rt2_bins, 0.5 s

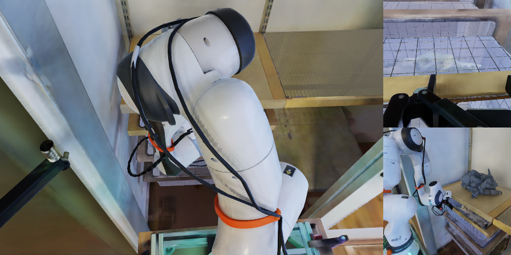R 462 175 -140, 44 8 -90, 2 99 10, 88. Camera -155 154 704, 60 -6 -80, -10 -100 0

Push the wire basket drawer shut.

0 128 128 128 129 129 128 1
